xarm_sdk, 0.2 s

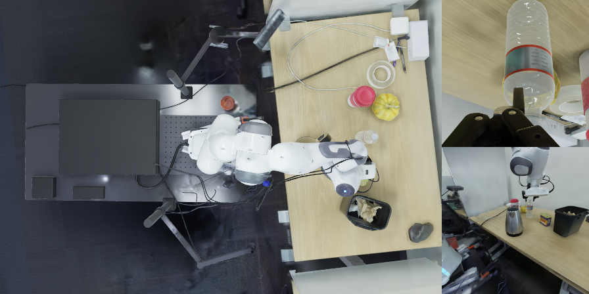R 620 -14 203, 39 45 -80, -75 66 0, 59. Camera 54 -12 1997, -2 0 -100, 100 1 -2
arm.set_servo_cartesian([619.6, -13.5, 202.9, 179.7, 36.8, -131.4])
arm.set_gripper_position(567)

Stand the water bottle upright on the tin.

arm.set_servo_cartesian([628.1, -11.4, 203.5, 179.8, 39.2, -130.9])
arm.set_gripper_position(560)
